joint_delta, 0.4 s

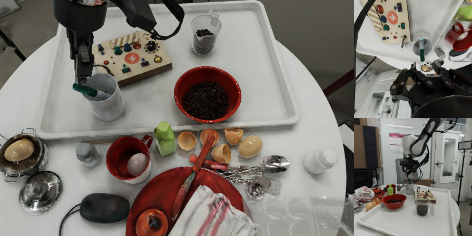R joints -11 45 -4 -94 -30 147 81, 695 -228 177, 12 -35 -93, 95 32 0, 60. Camera 994 -33 546, -45 0 -89, 1 100 0

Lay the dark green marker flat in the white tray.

R493566493545499527491501
